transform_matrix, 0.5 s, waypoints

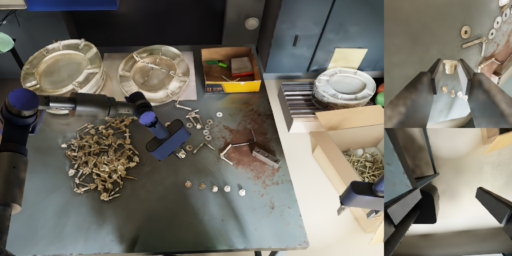R 420 -464 117, 1 1 -100, 1 -100 -1, 90. L 608 159 79, 21 -31 -93, 63 -69 37, 24. Camera -71 23 1086, 63 9 -77, 13 -99 0
right matrix: 1.000 0.006 0.005 0.420 0.006 -1.000 0.008 -0.464 0.005 -0.007 -1.000 0.117; gripper: 0.090
left matrix: 0.750 0.627 0.210 0.608 0.659 -0.685 -0.309 0.159 -0.050 0.370 -0.928 0.079; gripper: 0.024

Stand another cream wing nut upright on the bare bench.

right matrix: 1.000 0.005 0.006 0.420 0.005 -1.000 0.007 -0.464 0.006 -0.007 -1.000 0.117
left matrix: 0.246 0.957 -0.154 0.480 0.647 -0.280 -0.709 0.122 -0.722 0.074 -0.688 0.056; gripper: 0.021
